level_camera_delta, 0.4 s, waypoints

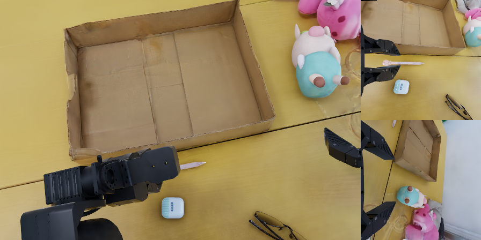R 326 624 304, -37 55 74, 89 -2 46, 108. L -54 685 214, 28 88 40, 22 34 -91, 28. Camera 761, 0 90 43, 100 0 0

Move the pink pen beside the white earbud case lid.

L511505500499504503501
